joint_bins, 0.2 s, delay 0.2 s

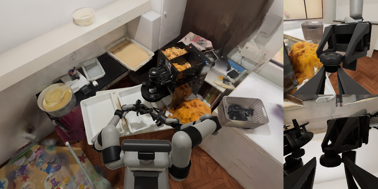R joints -57 42 -114 -89 -117 58 -7, 383 -38 287, 65 76 -6, -74 65 16, 46. L joints -3 29 -23 -93 25 -12 -82, 390 -20 265, -22 -98 0, -98 22 0, 19. Camera -146 0 1324, 54 4 -84, 3 -100 -2

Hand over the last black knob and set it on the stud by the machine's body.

128 128 128 129 128 129 128 81 128 129 128 126 128 129 130 15
